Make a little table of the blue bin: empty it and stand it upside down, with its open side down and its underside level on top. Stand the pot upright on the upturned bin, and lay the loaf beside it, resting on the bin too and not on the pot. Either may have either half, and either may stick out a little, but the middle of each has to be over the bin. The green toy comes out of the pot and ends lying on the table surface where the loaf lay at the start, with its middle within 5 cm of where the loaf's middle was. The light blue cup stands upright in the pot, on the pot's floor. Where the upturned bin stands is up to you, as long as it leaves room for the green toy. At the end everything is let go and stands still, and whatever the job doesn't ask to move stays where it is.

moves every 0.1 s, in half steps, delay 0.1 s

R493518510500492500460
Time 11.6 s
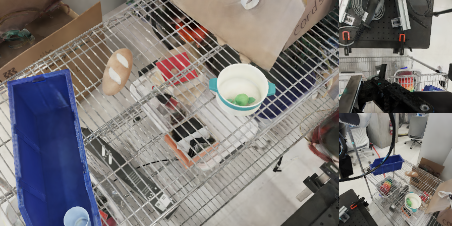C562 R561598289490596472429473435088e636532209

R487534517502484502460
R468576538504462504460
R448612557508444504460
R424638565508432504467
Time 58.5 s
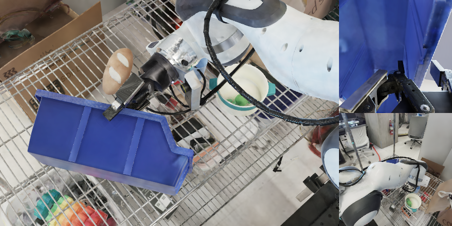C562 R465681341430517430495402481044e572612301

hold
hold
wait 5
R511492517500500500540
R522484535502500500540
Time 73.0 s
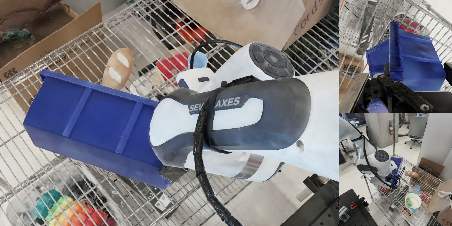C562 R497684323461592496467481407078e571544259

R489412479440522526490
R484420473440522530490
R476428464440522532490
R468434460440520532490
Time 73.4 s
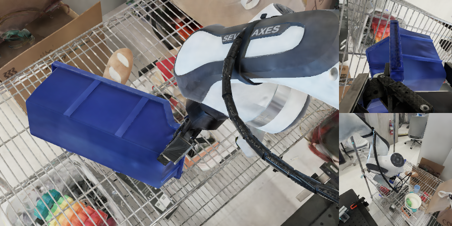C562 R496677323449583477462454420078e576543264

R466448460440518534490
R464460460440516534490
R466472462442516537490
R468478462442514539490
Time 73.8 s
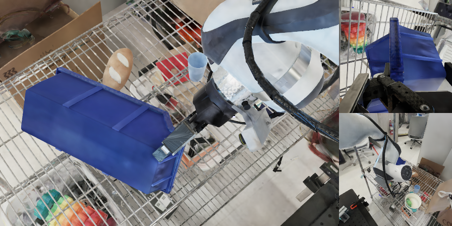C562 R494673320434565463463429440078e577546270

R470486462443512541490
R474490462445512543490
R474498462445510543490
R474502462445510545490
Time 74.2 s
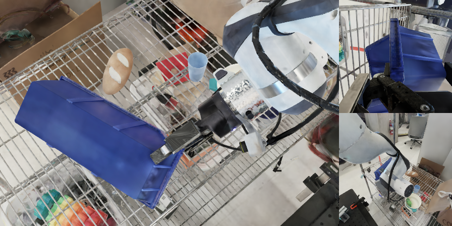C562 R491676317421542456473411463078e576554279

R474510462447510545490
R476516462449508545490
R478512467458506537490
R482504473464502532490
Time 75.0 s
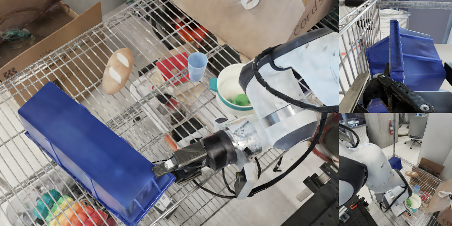C562 R488688312409503458499400495078e575577296

R493458486490494503490
R493458486490494503490
R495460486492494504490
R497464488496494504490
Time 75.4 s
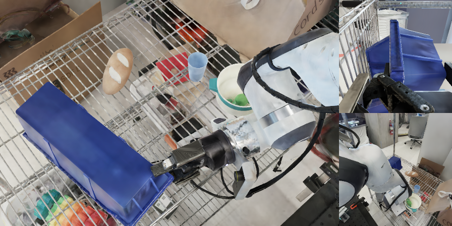C562 R487687311410501457500400498078e575577296

R501470490
R502480492
R506488492
R509496491
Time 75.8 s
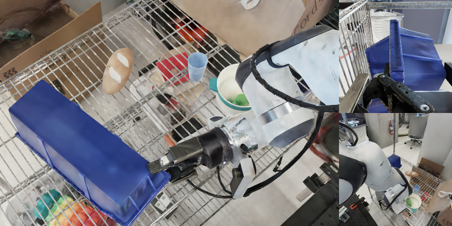C562 R486683311410499456501400500078e575576296

R510502493
R508504494
R504504498
hold
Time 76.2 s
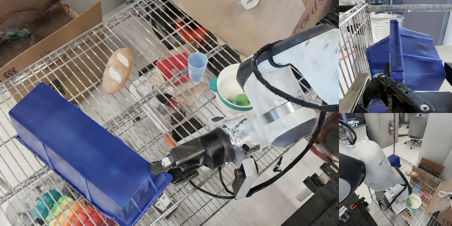C562 R487683310411499455501400500078e575575295

hold
hold
hold
hold
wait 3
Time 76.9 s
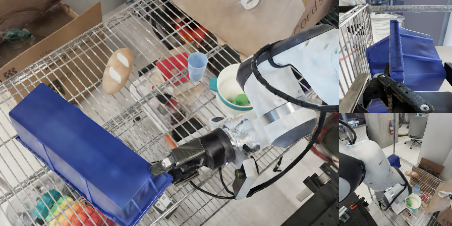C562 R487683310411500455501400499078e575575295

hold
R500516502
R500532502502502502490
R500540502
R498548502
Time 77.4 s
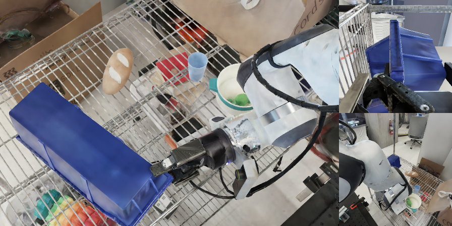C562 R487683309411500455501400498078e575575295

R496548504
R494546508
R491536509
R491526511
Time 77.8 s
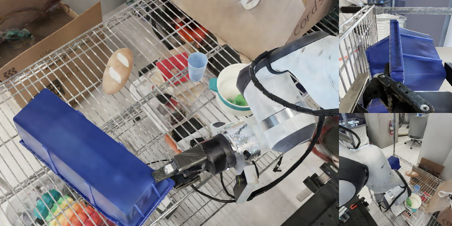C562 R488688308411500455501400498078e575578296

R491518511
R491516509
R494514508498502502514
R496512506498502502511
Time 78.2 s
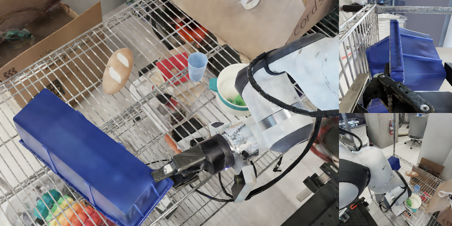C562 R487689309411500455502400497078e574580297

R498512504498502500511
R500510504
R500508502
R500504502
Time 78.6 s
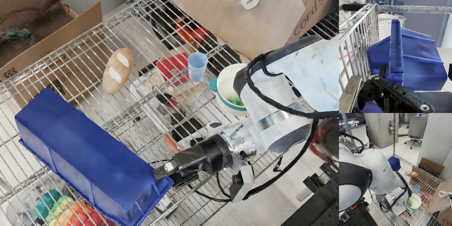C562 R487690310411498455503400498088e574582298

hold
hold
hold
hold
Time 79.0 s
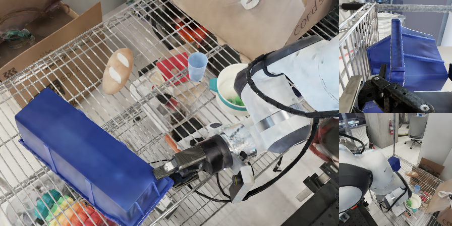C562 R487690310411498455503400498088e574582298

hold
hold
hold
hold
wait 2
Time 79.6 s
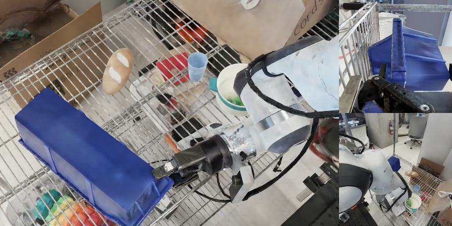C562 R487691310410499455503400498088e574582298

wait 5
R502492500
R504488500
R512488499
R522490497
R530492498
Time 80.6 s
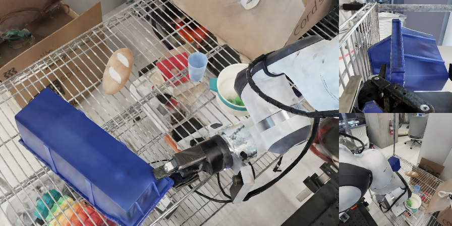C562 R487690310410499456502400499088e574582298

R536496498
R542496499
R548498499
R558498500504494502500
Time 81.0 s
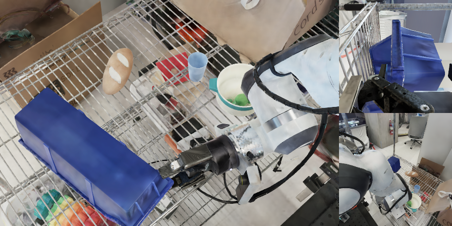C562 R491691311409499458501400500088e576581298

R568498500504494504500
R564494498504492506500
R558492498504492506500
R541492492504492506500
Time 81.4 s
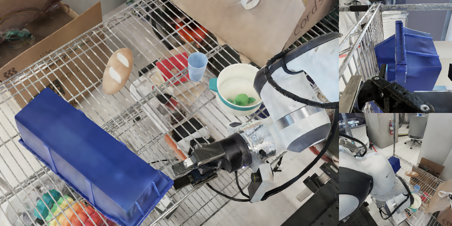C562 R498692313409500459499400501088e579580300

R527490488506492506500
R519490483506490506500
R515490483506490506500
R515490483506490506500
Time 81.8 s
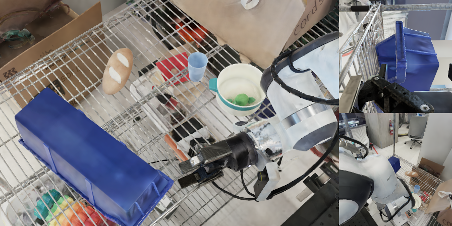C562 R500692314409500459499400501088e580580300

R515490485506490506500
R513492489504492504500
R508494494
R502498498
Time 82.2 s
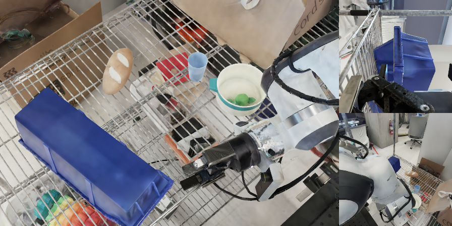C562 R502691312410499456502400499088e580580300

hold
hold
hold
hold
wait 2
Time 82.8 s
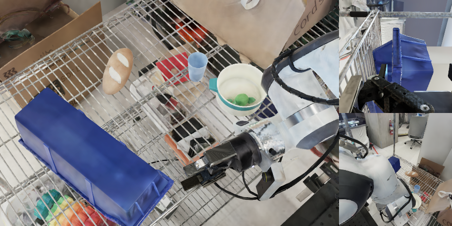C562 R502691311411499455502400498088e580580300

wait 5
R500492502500508492500
R502480502503514482500
R502454504508530460500
R502428504514546443500
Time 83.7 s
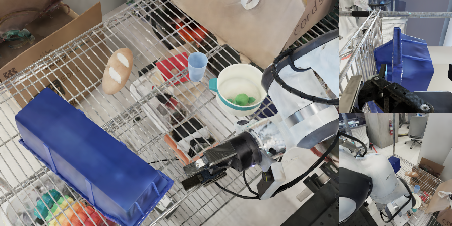C562 R502691312410502457499400497088e580576298

R504400500516558427500
R513380491519562419500
R521372483517566415500
R529372480517566417500
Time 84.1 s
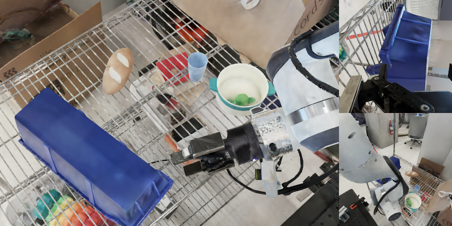C562 R499680318410541486460409490088e582550276

R526386496515568419500
R521402513517568421500
R496450566514558435500
R469496616511550449500
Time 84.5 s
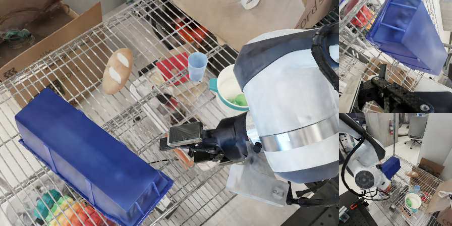C562 R499665318430571513429430498088e586534255

R446546659506536462500
R437584684504530470500
R430608692503526476500
R428610694503526478500
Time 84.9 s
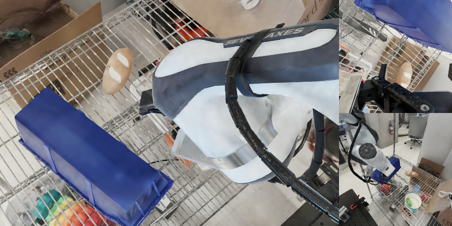C562 R492663336447581525417444506088e578539257

R422602694505524480500
R410594687505520482500
R409584673505518484500
R414580663507516486500
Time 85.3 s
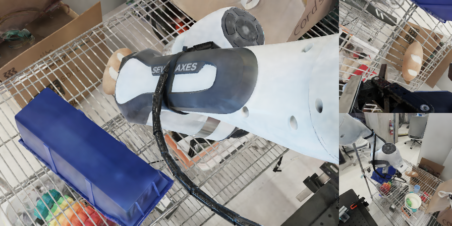C562 R483675362459586531413453514088e561557265

R432570632505512488500
R446560603504508492500
R464546566502506494500
R477534541
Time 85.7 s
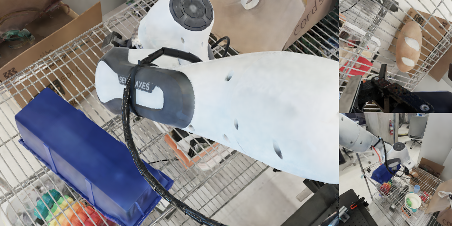C562 R473682381466587536411458516088e550575269

R487524521
R493520512
R500518508
R504518506
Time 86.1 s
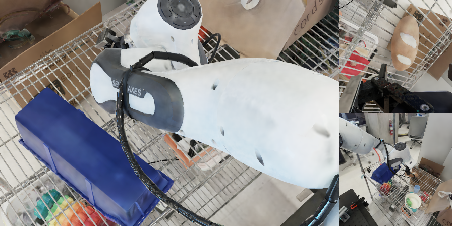C562 R471683383466586537411458516088e548580270

R506518504
R504514504
R502508502
hold
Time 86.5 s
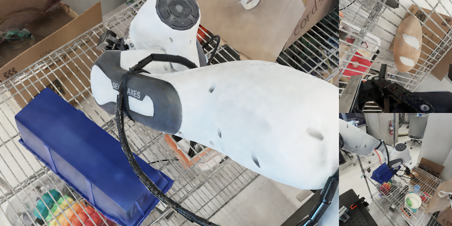C562 R472685383467587536411459518088e548581271

hold
R500496502
hold
hold
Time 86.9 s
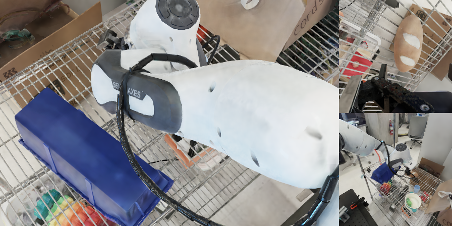C562 R472686384467587536411459518088e548582271

hold
R500500496
R500500496
R500500496
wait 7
R496512504
R489526509500500502500
R481556521498502502500
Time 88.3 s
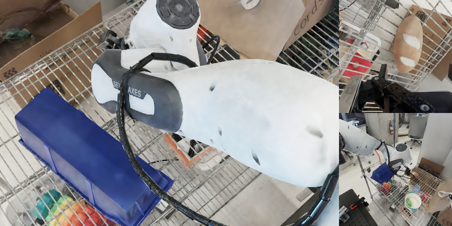C562 R472686384467587536411459519088e548583272

R470582534
R465594542
R461598544502504502500
R459592542
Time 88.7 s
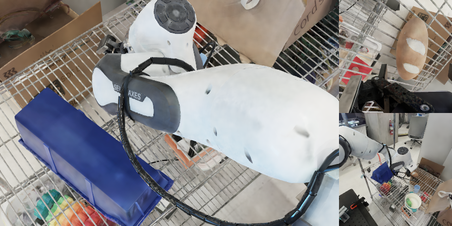C562 R470696387467588535411459520088e548592276

R456586539
R458574535
R460564532
R468546524
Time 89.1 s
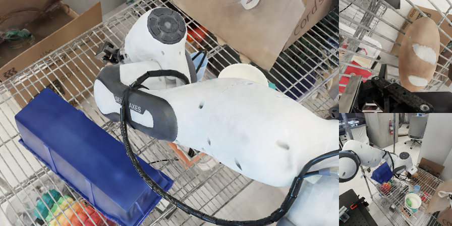C562 R467705390467588535412458521088e548604279

R473530514
R478520507502498498460
R480514501500498498460
R484512499500500498460
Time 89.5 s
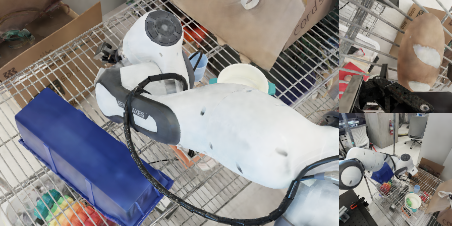C562 R465708393466587535412457521081e550612282

R488512497500500498460
R490512497502500498460
R494510496502500498460
R496510496500500498460
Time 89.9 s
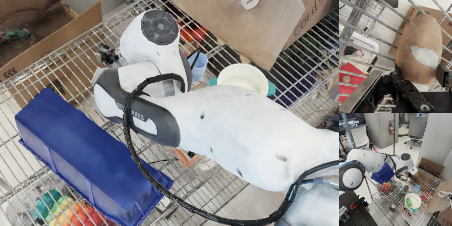C562 R463709394466587536412457521053e550614282

R498508494500500498460
R500506494500500500460
R502506494
R502506494
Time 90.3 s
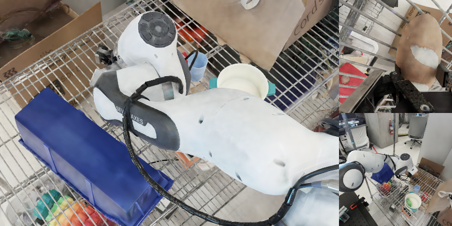C562 R463709394466587536412458520053e550615282

R502506494
R504506494
R504492494
R504478494
R504466494
R504456494
R506458494
R506460496
R508464498
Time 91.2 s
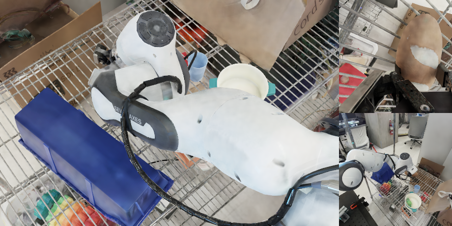C562 R462708393466587536412458520053e550614281

R510468501
R510470501
R510470501
R508474500
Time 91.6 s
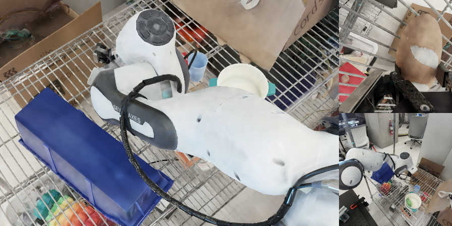C562 R462706393467587536412458521053e550613281

R510482501
R512496499
R512508499
R506512498
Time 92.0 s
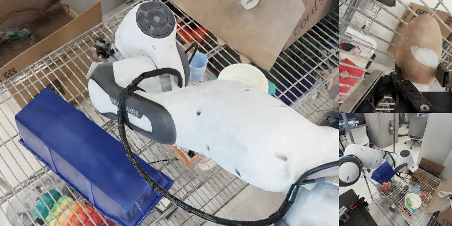C562 R463702393467587536412458520052e549609280

R500510500
R496504502
R494500504
R494498504
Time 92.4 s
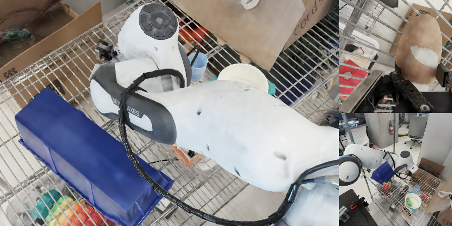C562 R464703392467588535412458521052e549608280

R496500504
R496500504
R498500504
R498500504
R498500504
R498500504
R498500504
R498502504
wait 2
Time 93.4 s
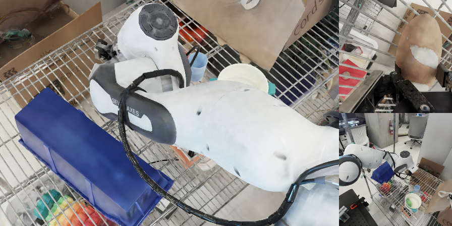C562 R463703393466587536412458521052e549608280

R498504502
R498504500
hold
hold
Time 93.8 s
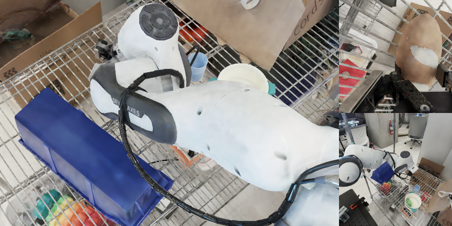C562 R463703393466587536412457520052e549609280

hold
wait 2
R502480500498498500490
R502460498498496498490
R498412492498488498490
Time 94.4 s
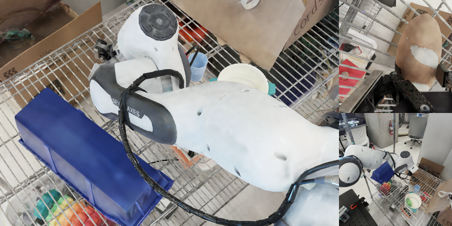C562 R463703393466587536412457520052e549608280

R499370484498480498490
R491342453496462498490
R485332419492448496490
R470356370490428495490
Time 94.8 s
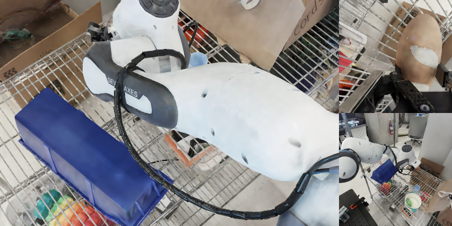C562 R459686395461585536411456508052e549600280

R460382337490416493490
R453418313490408493490
R452442303492404494490
R452456303494402492490
